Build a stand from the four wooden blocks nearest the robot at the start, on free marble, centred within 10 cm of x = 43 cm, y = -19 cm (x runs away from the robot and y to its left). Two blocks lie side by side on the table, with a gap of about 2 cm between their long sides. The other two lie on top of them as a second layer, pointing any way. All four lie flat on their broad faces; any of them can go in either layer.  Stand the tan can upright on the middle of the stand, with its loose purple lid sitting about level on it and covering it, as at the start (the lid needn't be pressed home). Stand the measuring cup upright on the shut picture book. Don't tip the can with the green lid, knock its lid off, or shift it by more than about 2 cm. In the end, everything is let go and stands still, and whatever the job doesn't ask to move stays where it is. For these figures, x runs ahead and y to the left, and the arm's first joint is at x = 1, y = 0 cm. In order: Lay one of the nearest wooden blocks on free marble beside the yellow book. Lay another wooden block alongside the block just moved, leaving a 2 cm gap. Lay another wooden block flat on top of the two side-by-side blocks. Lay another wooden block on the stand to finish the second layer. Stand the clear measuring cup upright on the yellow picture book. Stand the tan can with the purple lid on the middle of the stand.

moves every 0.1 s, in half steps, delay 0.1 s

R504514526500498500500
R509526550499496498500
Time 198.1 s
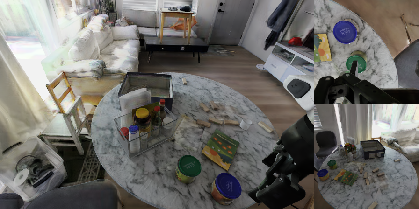C540 R558578283494599509431502428088e665488220

R513538576499492498500
R515546592499490498500
R515552596499490498493
R514552594499490498493
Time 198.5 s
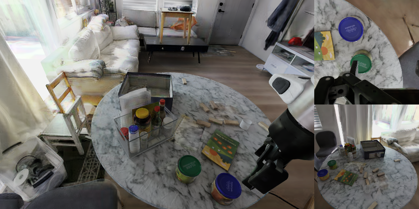C540 R560582292494600508433502426087e661486223

R511550593499490498491
R511548593500490500500
R510544593502488499494
R508542596501488498500
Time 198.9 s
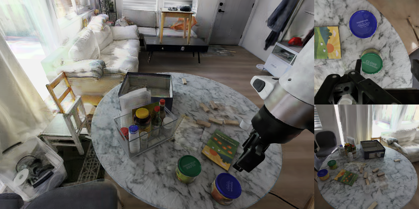C540 R563590304495600506435501424077e655484230

R508542596501488498494
R507542598499490498500
R507544598499490498493
R507544600501490498500
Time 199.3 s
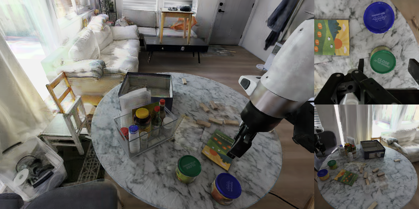C540 R565596315495600505438501421070e649483237

R507544600501488498494
R507546598501488498500
R507546598501488498494
R507546600501490498500
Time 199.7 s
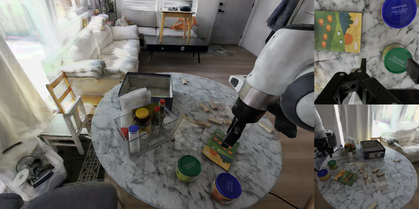C540 R567602327496600504442501419064e643483247

R507546600501490498493
R508546602501488498500
R508546602501488498493
R508546602501488498500
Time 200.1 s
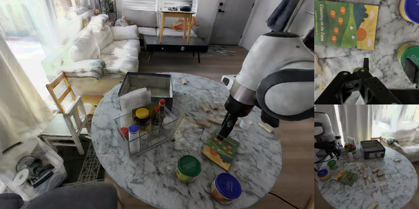C540 R569610341497600502446500416057e636486258

R508546602501490498495
R507546600501490498500
R507546600502490499500
R507546600500490500500
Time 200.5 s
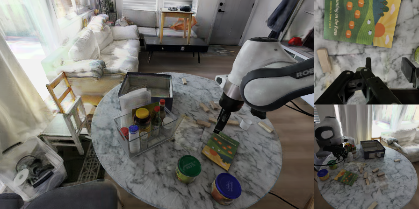C540 R572616354498600502449501414051e630490268

R507546600500490500500
R507548600500490500500
R505548599498490501500
R504548597498490501500
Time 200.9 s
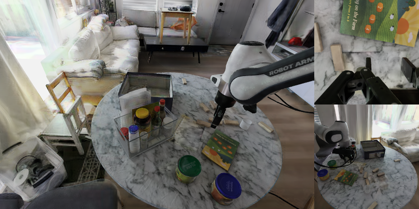C540 R574623367499600502454501411051e626495278

R504548597498490501500
R506548594498492499500
R502534568496494499500
R502532560496494499500
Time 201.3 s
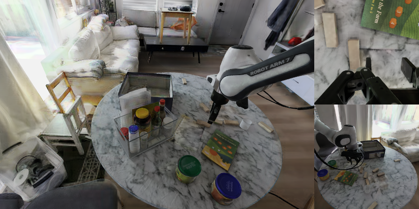C540 R576629380500600502457502410051e623502288

R501528552496494499500
R502526549496494501500
R502520539496496501500
R502520533
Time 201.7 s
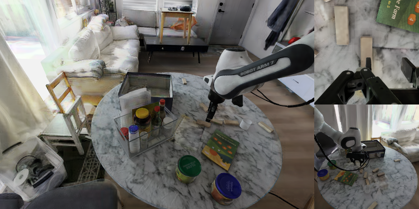C540 R577634388500600502460502409051e621508294

R501520525
R500520519496496501500
R500518515
R500516515
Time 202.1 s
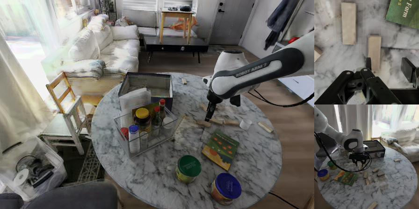C540 R577637391500600501460501408051e620511297

R500516513
R500514513
R500512513
R499508509
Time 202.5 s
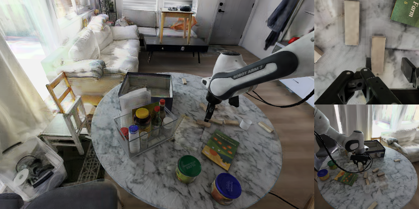C540 R577640393501600501461501408051e620514299

R498504507
hold
hold
hold
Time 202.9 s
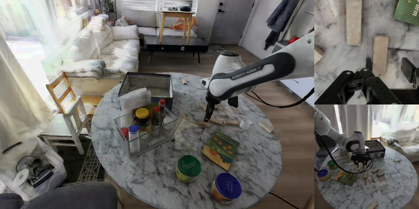C540 R577641394501600501461501408051e619515299

hold
hold
hold
hold
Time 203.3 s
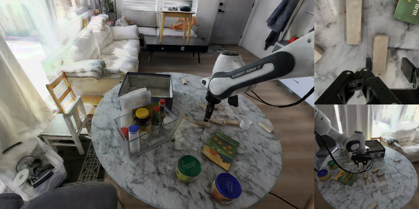C540 R577641394500600500461500408051e620515300

hold
hold
hold
R497528505499502498500
R495558510499506498500
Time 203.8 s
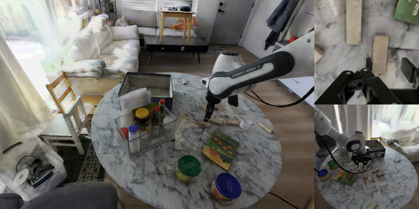C540 R577641394500600500461500408051e619516300

R495556510
R495560510
R493554512502506501500
R494536514505504503500
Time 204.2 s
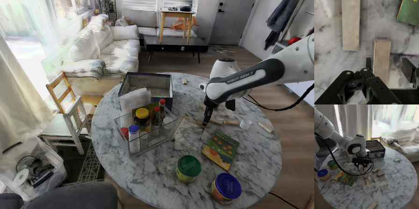C540 R577649394501600497461498408051e618520303

R494524514507504502500
R493512512507504502493
R493504511507504502493
R493500511507504502488
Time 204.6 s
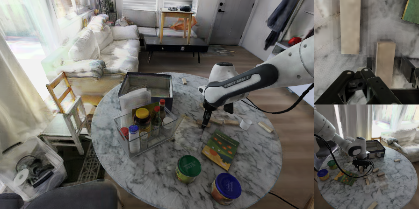C540 R577653394501600497461498408050e617522304

R494500508505504503494
R494502508504504501492
R494502508504504501500
R495502506504504501463
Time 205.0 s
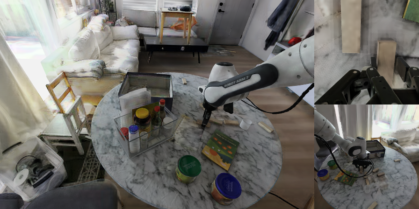C540 R577652395501600498460498408036e617523304

R497502503504502501465
R498502501502502499468
R501502498502500499476
R503502497500500500476
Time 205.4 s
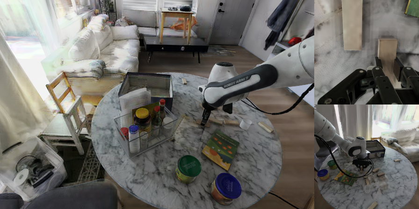C540 R576653396500600499459499409024e617523304

R503502497499498498476
R503502497
R503502497
R503502497
R503502497
R503460497
R503418497
R503418497
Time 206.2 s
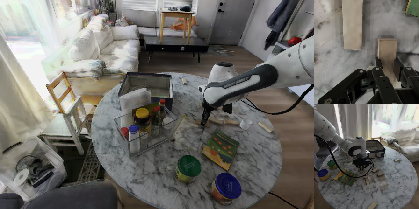C540 R576652396500600500460500409024e617522304

R504428493
R507450489
R508470485
R510480484
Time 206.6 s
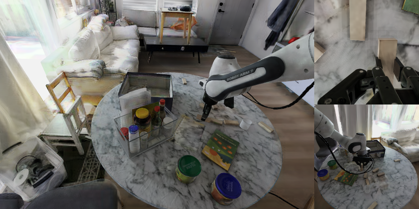C540 R575645397499600501460501408024e618519302

R510482484
R509480487
R506482492
R505488494
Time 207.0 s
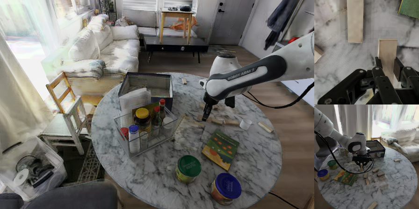C540 R576644396500600499460500408024e619518302

R504494499
hold
R501504502
R501504504
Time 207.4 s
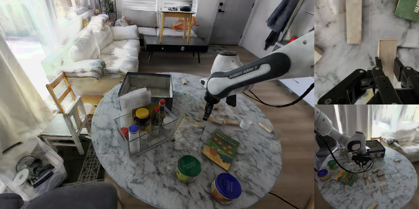C540 R577642395500600499460499408024e619517301

R499504504
R499504504
R499504504
R499504504
R499504504
R499504504
R516502485502496501490
R536502466502490501490
R553500448502484501490
R564492435502478501490
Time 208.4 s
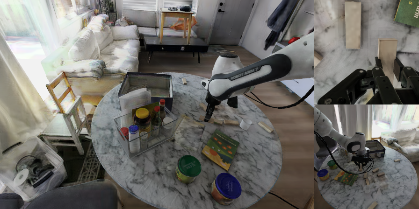C540 R579644393501600499461499408024e620516300

R566484428503476503490
R565480424503476503490
R562480421501476504490
R562480421501476504490
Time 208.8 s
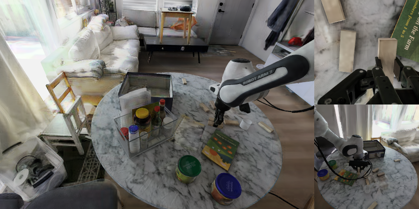C540 R589644385502600498469499405024e624509297

R560480421504476505490
R560482423504476505490
R560482423506476505490
R559480426506476505490
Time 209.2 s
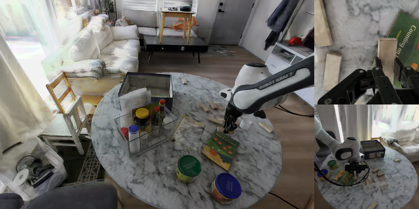C540 R599644374502600497479498402024e629503291

R559480428506476505490
R558480428506476505490
R560480429506476505490
R559482432505476503490
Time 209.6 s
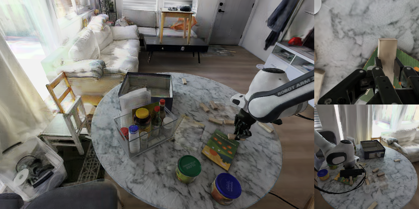C540 R609644364502600497489498401024e633497286

R559482432505476503490
R557484434506476505490
R558488436506476505490
R555492439506476505490
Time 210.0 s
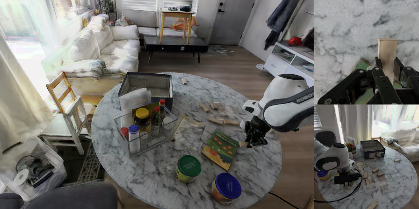C540 R618644354502600497499497400024e637493280

R539490457506482505490
R527498467507484504490
R520504477507486504490
R515510481507488504490
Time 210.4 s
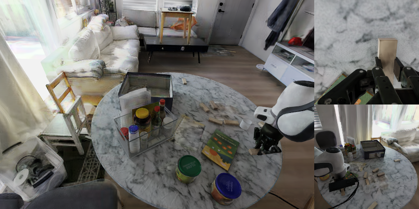C540 R626646346502600497508497400024e640491277

R513510488506490505490
R507510496506492505490
R502512506506494505490
R497514511506496505490
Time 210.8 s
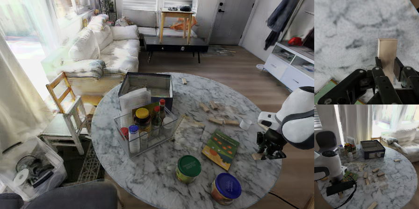C540 R628648342502600497512497401024e640491277

R493518512505498503490
R494520514505498503490
R494522514
R494518514
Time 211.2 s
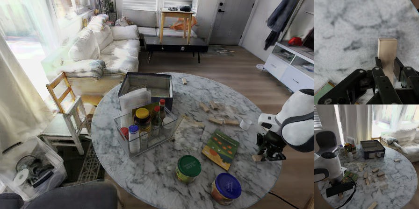C540 R629650342502600498513497401024e640492278

R493512517
R493506517
R493502519505498503490
R493500519505498503490
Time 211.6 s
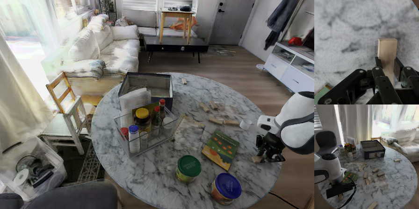C540 R629652341502600498512497401024e640493280

R493500519505498503490
R495502516
R495502512
R497502509
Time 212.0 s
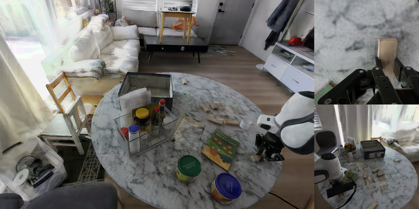C540 R628652343501600500513499401024e640493280

R497502505
hold
hold
hold
